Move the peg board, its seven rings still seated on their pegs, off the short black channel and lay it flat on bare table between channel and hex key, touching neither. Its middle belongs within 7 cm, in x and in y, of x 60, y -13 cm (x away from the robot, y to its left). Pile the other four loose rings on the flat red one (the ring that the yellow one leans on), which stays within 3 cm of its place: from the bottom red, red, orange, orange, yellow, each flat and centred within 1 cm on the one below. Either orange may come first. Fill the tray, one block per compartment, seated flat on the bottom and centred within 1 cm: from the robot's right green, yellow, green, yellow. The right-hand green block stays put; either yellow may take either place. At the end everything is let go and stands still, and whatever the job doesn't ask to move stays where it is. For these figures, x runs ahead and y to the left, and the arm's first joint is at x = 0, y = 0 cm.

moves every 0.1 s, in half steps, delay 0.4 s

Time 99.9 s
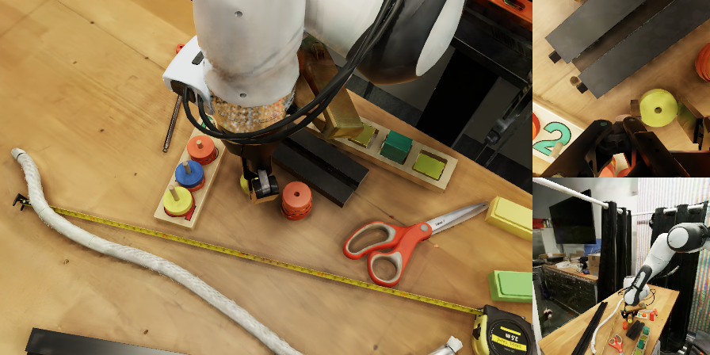C563 R496638320500600500526500404035e554490376

R521464521506500494490
R521452521506500494490
R517440517
R518434511
R524432507
R550424492
R575418477
R590426457496502500490
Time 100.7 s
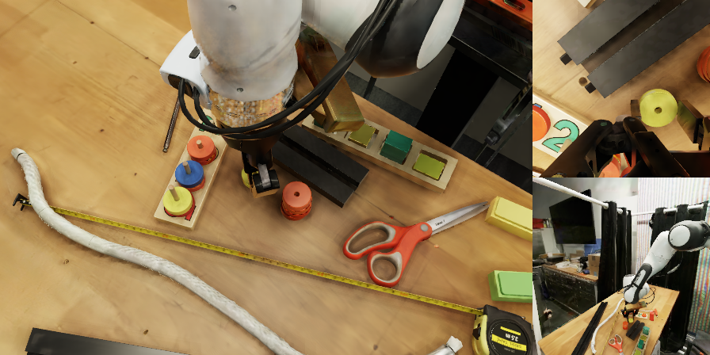C563 R496636322501600503526502404035e555489376

R594436445494502504490
R574472457
R549504470
R526512487
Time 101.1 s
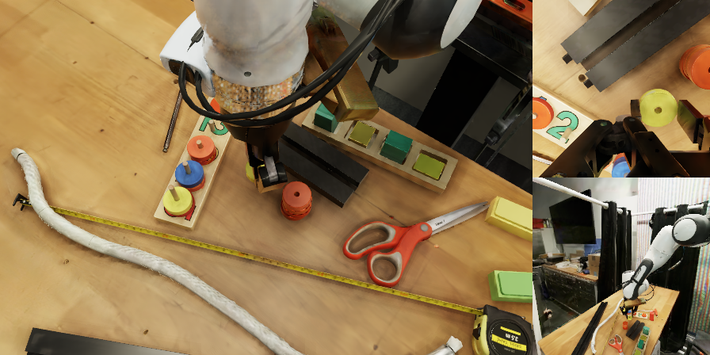C563 R498629320501600503527502404035e558484378

R510510498
R504502502
R502496502
R502492500
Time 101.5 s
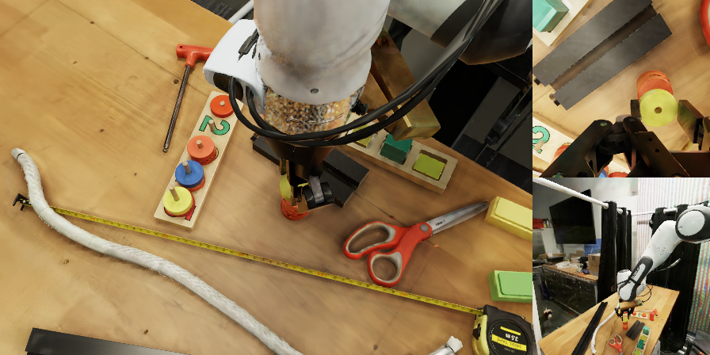C563 R509624311501600502527501404035e564480376

R504492502
R506502502
R506510504
R506510504
